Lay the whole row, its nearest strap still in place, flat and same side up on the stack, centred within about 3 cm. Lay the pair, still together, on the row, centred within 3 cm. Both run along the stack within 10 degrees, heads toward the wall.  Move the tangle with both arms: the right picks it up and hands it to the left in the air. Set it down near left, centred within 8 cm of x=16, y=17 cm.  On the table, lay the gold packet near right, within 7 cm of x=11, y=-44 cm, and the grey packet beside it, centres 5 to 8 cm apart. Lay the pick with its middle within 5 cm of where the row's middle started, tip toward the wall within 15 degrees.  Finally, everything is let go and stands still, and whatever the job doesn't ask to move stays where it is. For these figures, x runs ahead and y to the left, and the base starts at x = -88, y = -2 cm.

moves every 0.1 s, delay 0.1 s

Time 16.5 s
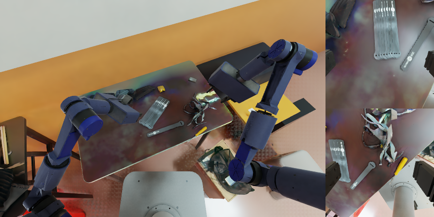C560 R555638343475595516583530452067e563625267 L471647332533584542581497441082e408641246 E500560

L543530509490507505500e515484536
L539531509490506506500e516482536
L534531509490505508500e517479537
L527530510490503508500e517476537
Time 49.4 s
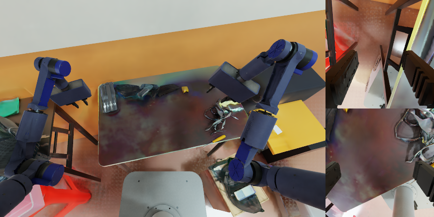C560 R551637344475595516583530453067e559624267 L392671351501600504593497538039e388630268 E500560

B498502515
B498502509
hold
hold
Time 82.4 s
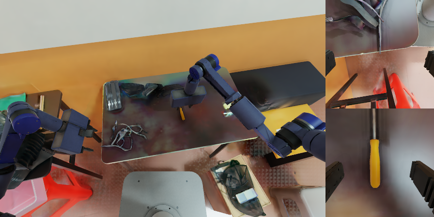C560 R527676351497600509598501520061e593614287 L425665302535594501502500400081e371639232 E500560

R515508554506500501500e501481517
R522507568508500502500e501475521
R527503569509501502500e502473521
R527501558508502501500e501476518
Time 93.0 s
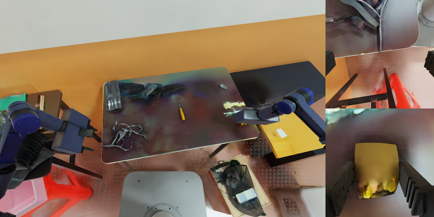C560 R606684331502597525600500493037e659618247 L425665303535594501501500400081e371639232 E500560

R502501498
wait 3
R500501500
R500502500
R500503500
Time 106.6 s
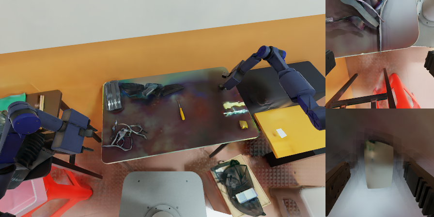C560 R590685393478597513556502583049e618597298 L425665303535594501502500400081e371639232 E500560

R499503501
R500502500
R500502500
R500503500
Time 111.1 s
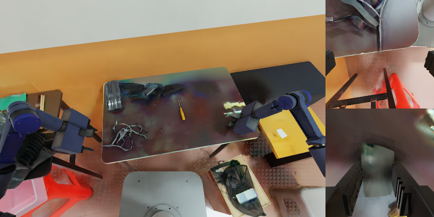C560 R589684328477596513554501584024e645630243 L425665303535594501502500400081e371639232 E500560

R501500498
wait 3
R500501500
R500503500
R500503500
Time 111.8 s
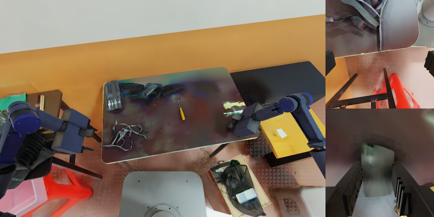C560 R590684327477596513554501584024e646630241 L425665303535594501502500400081e371639232 E500560

R500502500
R500502500
R500503500
R500503500
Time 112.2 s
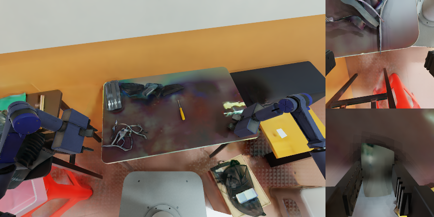C560 R590685327477596514555501584024e646630241 L425665303535594501502500400081e371639232 E500560

R500503500
R500503500
R500503500
R499503500
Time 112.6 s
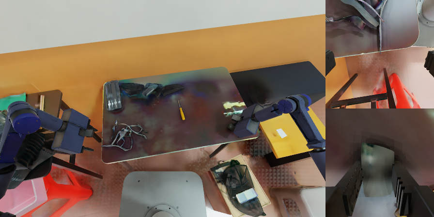C560 R590686327477596514555501584024e646630240 L425665303535594501502500400081e371639232 E500560

R499503500
R500500500
R500500500
R500500500
R500499499
R501499499
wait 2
R499500500500500500517
R500500500500500500517
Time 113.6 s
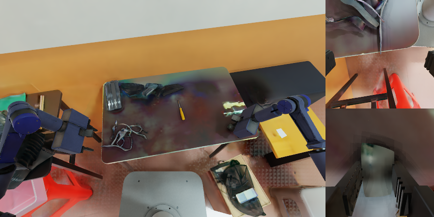C560 R590687327477596514554501584028e645631240 L425665303535594501502500400081e371639232 E500560

R500500500500500500509
hold
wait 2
R500496500
R500492500
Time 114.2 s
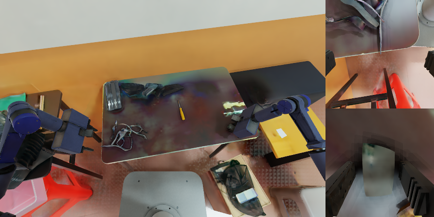C560 R590686327477596513554501584040e646630240 L425665303535594501502500400081e371639232 E500560

R500485501
R500479501
R500470501500500500540
R500463501500500500540
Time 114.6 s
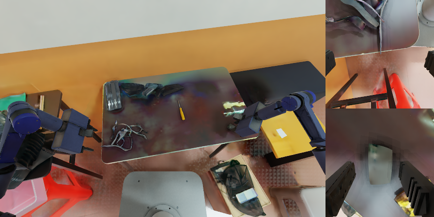C560 R590679326477597513555502584047e647629243 L425665303535594501502500400081e371639232 E500560

R500461501500500500527
R500462501500500500511
R500478501
R500495501
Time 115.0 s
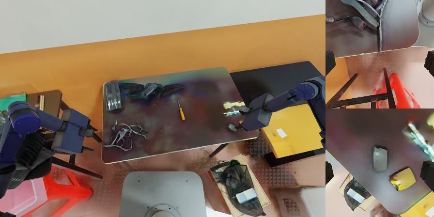C560 R590664327477596513554502584081e648626248 L425665303535594501502500400081e371639232 E500560

hold
hold
hold
hold
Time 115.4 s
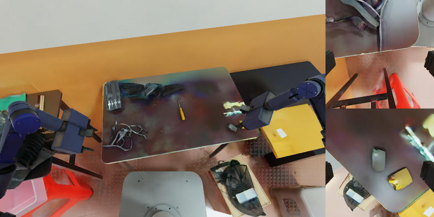C560 R590663327477596513554501584081e648626249 L425665303535594501502500400081e371639232 E500560

hold
hold
hold
hold
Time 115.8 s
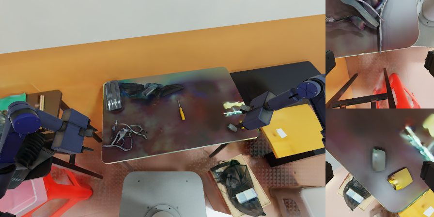C560 R590663327477596513554501584081e648626249 L425665303535594501502500400081e371639232 E500560

hold
hold
hold
hold
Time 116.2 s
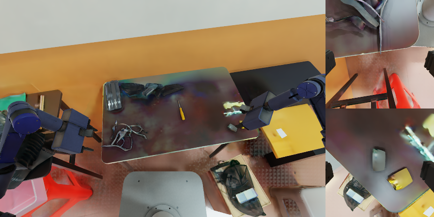C560 R590663327477596513554501584081e648626249 L425665303535594501502500400081e371639232 E500560

done
